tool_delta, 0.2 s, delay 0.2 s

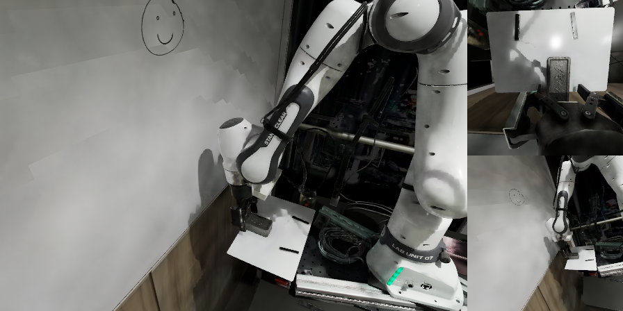R 52 645 614, 17 98 -10, -45 -1 -89, 89. Camera 717, 0 54 84, 100 0 0

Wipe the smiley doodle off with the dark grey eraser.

R505499501500500501445
